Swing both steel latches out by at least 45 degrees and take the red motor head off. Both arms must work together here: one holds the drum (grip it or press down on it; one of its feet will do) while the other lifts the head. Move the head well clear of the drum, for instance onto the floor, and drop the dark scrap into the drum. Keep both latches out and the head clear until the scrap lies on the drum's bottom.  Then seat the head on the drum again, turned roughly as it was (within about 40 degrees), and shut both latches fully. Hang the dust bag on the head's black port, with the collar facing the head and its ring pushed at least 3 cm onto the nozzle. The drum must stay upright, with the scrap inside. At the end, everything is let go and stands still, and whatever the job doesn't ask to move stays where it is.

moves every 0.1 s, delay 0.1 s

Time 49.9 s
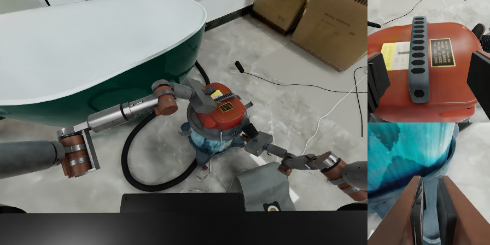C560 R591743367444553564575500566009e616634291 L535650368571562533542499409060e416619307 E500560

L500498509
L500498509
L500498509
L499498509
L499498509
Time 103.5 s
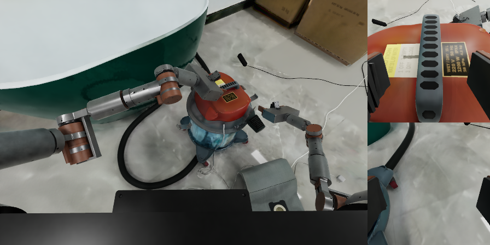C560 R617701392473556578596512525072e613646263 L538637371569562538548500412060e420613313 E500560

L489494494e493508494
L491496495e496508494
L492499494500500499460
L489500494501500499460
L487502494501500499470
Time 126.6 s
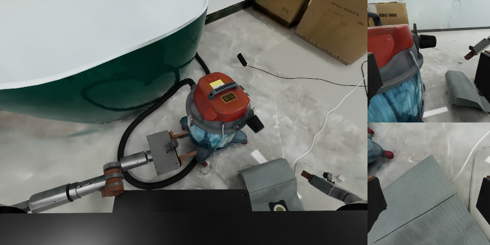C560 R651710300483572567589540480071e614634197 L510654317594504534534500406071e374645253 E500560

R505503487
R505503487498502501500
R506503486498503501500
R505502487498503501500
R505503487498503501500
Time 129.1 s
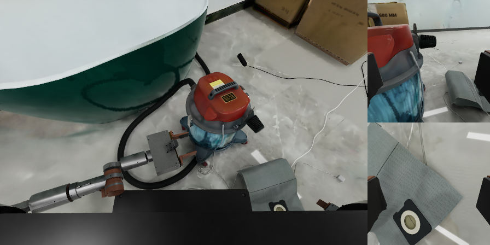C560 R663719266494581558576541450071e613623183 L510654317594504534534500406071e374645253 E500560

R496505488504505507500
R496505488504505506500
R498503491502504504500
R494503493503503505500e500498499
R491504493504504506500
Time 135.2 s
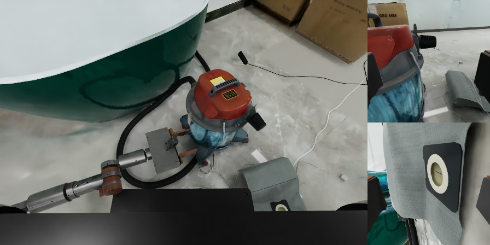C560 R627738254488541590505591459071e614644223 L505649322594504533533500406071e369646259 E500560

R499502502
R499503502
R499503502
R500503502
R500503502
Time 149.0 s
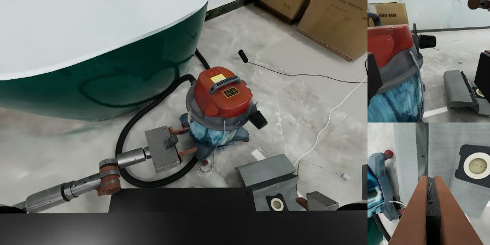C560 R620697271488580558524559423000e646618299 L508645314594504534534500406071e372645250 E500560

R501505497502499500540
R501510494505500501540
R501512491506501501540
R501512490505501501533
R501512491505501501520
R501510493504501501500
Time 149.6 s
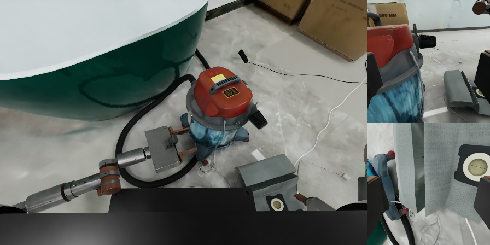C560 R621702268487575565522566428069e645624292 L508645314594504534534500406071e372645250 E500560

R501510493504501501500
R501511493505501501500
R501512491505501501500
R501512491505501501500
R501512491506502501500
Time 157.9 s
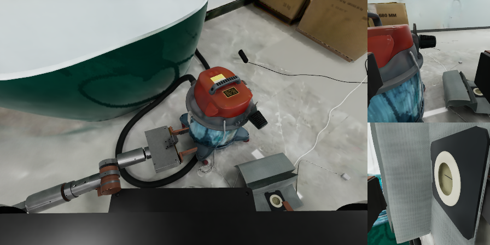C560 R620733267491541591504591460072e628645249 L508645315594504534534500406071e372645250 E500560

R499488508
R499488508
R499487508
R499496504500500500486
R500505500500500500486
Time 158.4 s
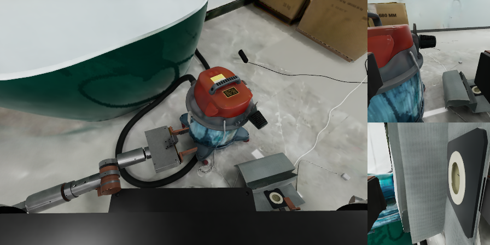C560 R619727271490540591505591460067e632643257 L508645315594504534534500406071e372645250 E500560

R501504499501500500495
R500504497500500500485
R500505497500500500485
R500505498500500500494
R500505498500500500484
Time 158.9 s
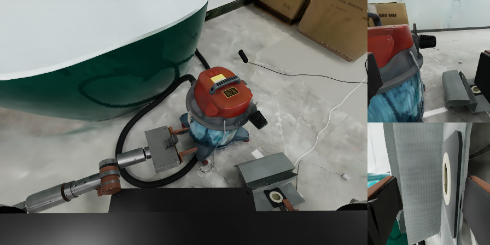C560 R620729270490540591505592460045e631644255 L508645315594504534534500406071e372645250 E500560

R500505498500500500485
R500504498500500500494
R500503498
R500502499
R500502499500500500485
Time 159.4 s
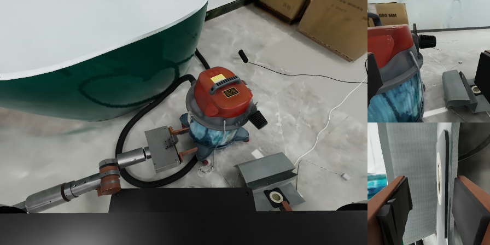C560 R620731269490540591505592460030e630644252 L508645315594504534534500406071e372645250 E500560

R500503499500500500486
R500503499500500500495
R500503499
R500503498
R500503498
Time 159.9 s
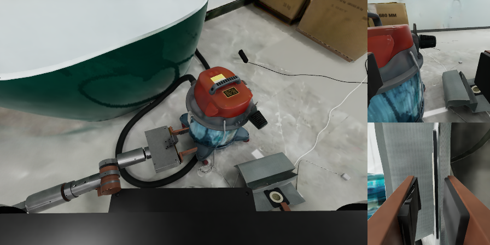C560 R620733269490540591505592460017e629645251 L508645315594504534534500406071e372645250 E500560

R500503499500500500490
R500503499500500500490
R500503499
R500503498
R500502499
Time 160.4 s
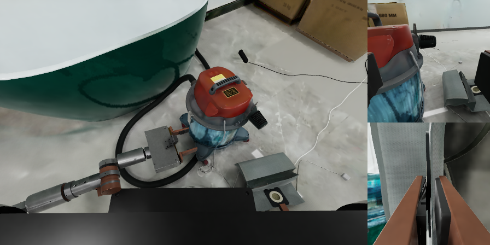C560 R620734268490540591505592460005e628645249 L508645315594504534534500406071e372645250 E500560

R500501499500500500495
R500501500500500500495
hold
hold
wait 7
R500493500
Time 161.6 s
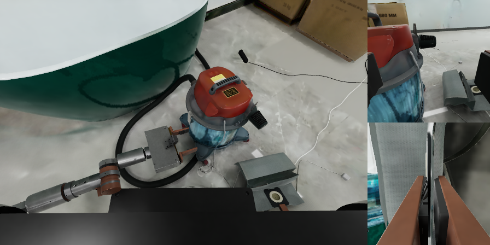C560 R620734268490540591506592460004e628645249 L508645315594504534534500406071e372645250 E500560

R500485500499500500497
R500482501498499499497
R500482502
R500478503495498498497
R500474504492497497497
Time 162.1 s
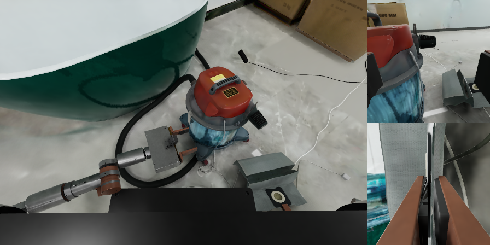C560 R619728268490542590505591458004e632643256 L508645315594504534534500406071e372645250 E500560

R501472506491496497497
R500471506491496497497
R500470507491497496497
R500471507491497496497
R499470508491496497497
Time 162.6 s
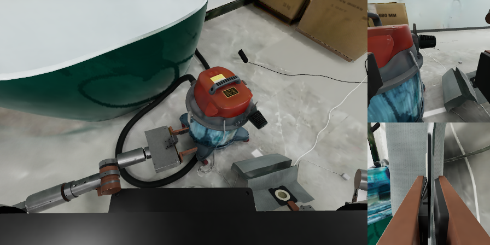C560 R619711269488559580513581443004e640634278 L508645314594504534534500406071e372645250 E500560

R498469509491496497497
R497469510488496496497
R496468511485495495497
R495466514485494495497
R494465516485494495497
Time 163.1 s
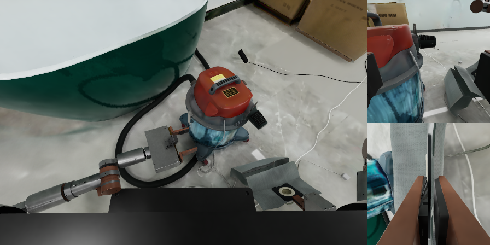C560 R617695273487577563524564427004e640621298 L508645314594504534534500406071e372645250 E500560

R494465517485495495497
R495468517488494496497
R488475521494490496497e351476523
R490476525496489498497e413457510
R493480513494495498497
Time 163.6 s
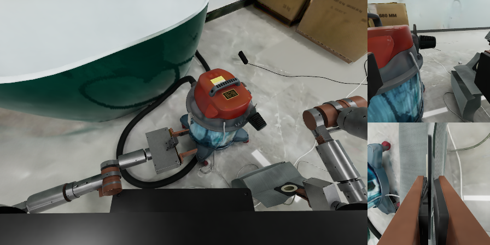C560 R612686284489590542533543416004e596609324 L505648322594504533533500406071e369645258 E500560

R495481511492495498497
R496479508493498497497 L500504500
R494477513492496496497e470435514 L499506500
R496479507493498497497 L499507500
R493474514492495497497 L499507500
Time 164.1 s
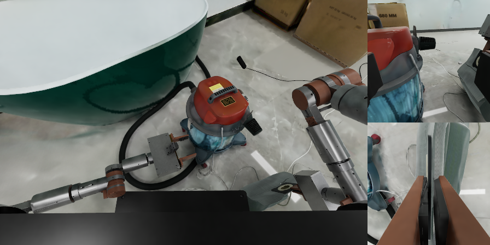C561 R617689282492596527541528413004e591592326 L513659315594504534534500406071e377645252 E500560

R497481506493498498497 L499508500
R493477517495496498497e505436517 L499508500
R492476515488495496497e543408528 L499509500
R487473529493497498497 L499507500
R485477535499500500497 L499508500
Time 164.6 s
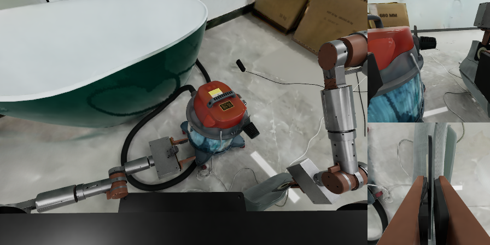C560 R607686291497600509548509412004e586567339 L505667320594504534534500406071e370646258 E500560

R489486524e468464494 L500507500
R492491518500498500497e468478492 L500504500
R495494513498498499497
R495494514
R494494514500498500497e479485492
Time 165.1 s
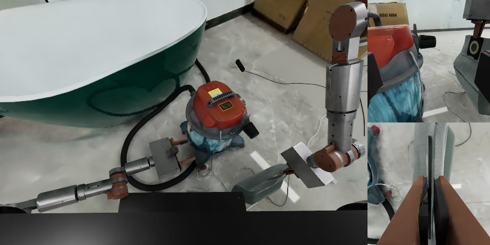C560 R603680301498600506548506412004e579548338 L505669320594504534534500406071e370646258 E500560

R494494513e475487490
R494494513499498499497
R494494513
R493493514499499500497
R494494513e487485492
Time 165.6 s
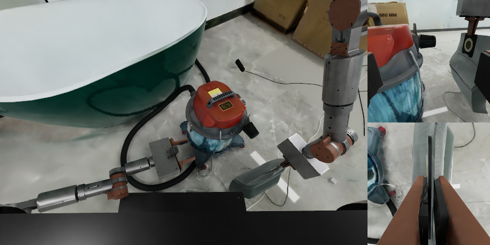C560 R600678307499600504549504413004e572540335 L505669320594504534534500406071e370646258 E500560

R494494514499498500497e485487491
R495494512499497499497
R494494514
R494494513499499500497
R494494513
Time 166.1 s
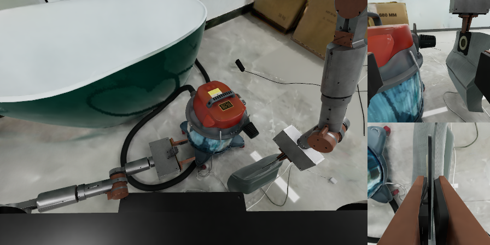C560 R597675313500600502550501413004e569533332 L505669320594504534534500406071e370646258 E500560

R493495514
R493496513499499500497
R493496513
R493496514e503490497
R496497508
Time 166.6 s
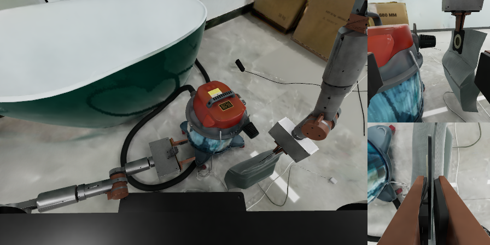C560 R594673320500600500550500413004e572527332 L505669320594504534534500406071e370646258 E500560

R496498508
R495499510
R493500512
R495500510
R495499509
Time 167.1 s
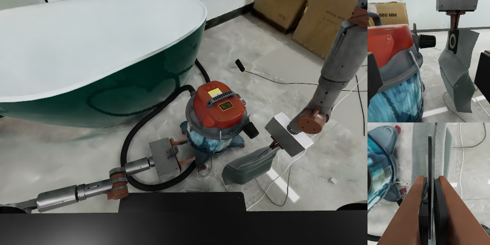C560 R591673325500600500550500413004e573525331 L505669320594504534534500406071e370646258 E500560

R495499508
R495499507
R496499507
R497500506
R497500505
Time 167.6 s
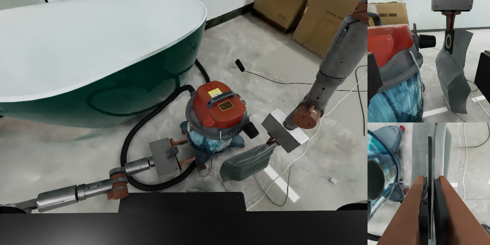C560 R589673328500600500550500413004e574524332 L505669320594504534534500406071e370646258 E500560

R498499504
R498499504
R498500504
R497500504
R498499503
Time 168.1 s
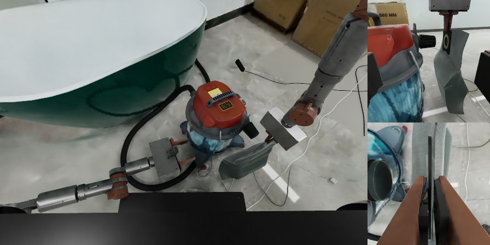C560 R588673331500600500550500413004e575523332 L505669320594504534534500406071e370646258 E500560

R498499503
R498499503
R498499503
R499500503
R499500503
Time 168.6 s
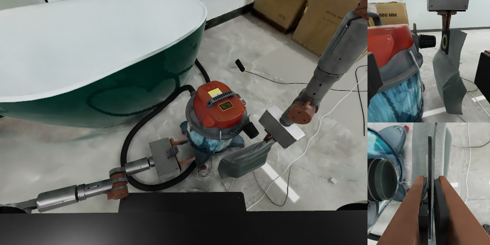C560 R587673332500600500550500413004e576523332 L505669320594504534534500406071e370646258 E500560

R498499503
R498499503
R498500503
R499500503
R499499503
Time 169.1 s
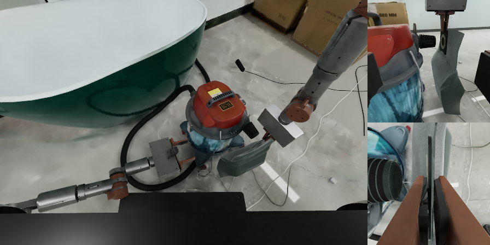C560 R586673334500600500550500413004e577523332 L505669320594504534534500406071e370646258 E500560

R499499502
hold
hold
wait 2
R499499501
R498499501
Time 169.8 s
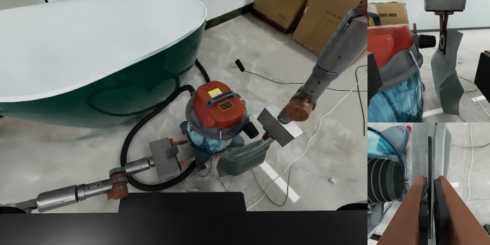C560 R585673334500600500550500413004e577523332 L505669320594504534534500406071e370646258 E500560

R498499502
R498499503
R498499503
R498499502
R499499503
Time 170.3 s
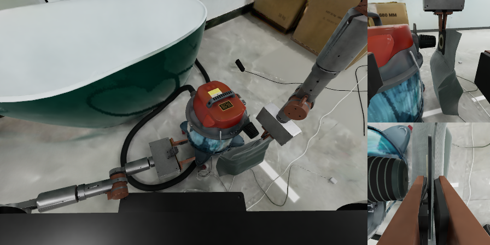C560 R585673335500600500551500414004e577522332 L505669320594504534534500406071e370646258 E500560

R498499503
R498499503
R498499502
R498499502
R498498503
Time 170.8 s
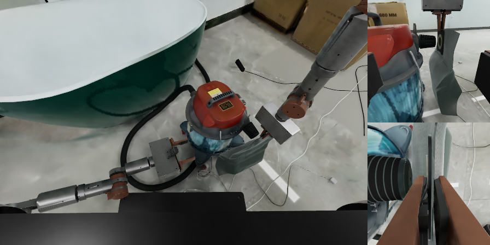C560 R584672336500600500551500414004e578522332 L505669320594504534534500406071e370646258 E500560

R498498503
R498499503
R498499503
R498499503
R499499502
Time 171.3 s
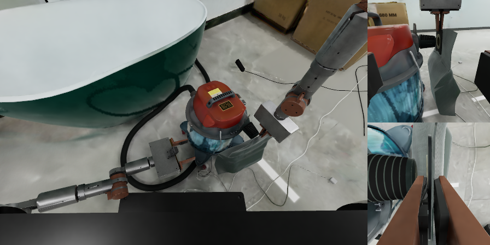C560 R583672338500600500551500414004e579522332 L505669320594504534534500406071e370646258 E500560

R499499502
R498500502
R498500503
R499499503
R498499503
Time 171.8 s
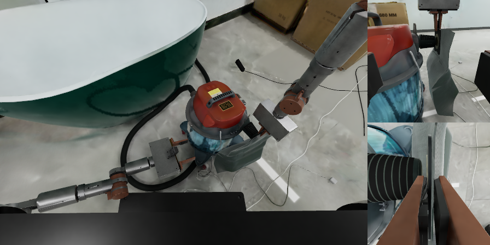C560 R582672339500600500551500414004e579522333 L505669320594504534534500406071e370646258 E500560

R498499503
R499499502
R499500501
R499500502
R499499503
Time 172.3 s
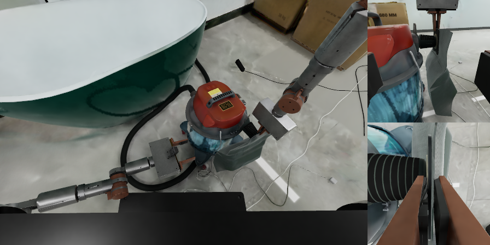C560 R581672340500600500551500414004e580522333 L505669320594504534534500406071e370646258 E500560

R498499503
R498499503
R499499502
R499500501
R499500502
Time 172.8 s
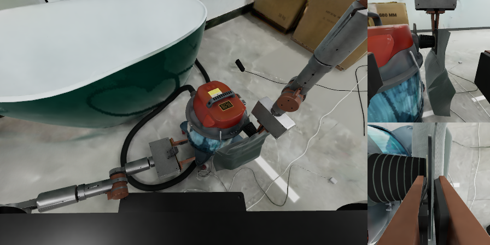C560 R581672342500600500551500414004e580522333 L505669320594504534534500406071e370646258 E500560

R498499503
R498499503
R498500502
hold
R499499502
